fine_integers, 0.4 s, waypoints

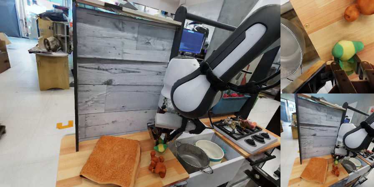R 611 198 131, 0 1 -100, 36 93 1, 28. Camera 261 481 514, 84 -38 -38, -35 -92 15
61102,19807,13102,-5744,-30870,-99,2838

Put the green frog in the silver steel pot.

59337,16318,17572,-5770,-30876,-59,35
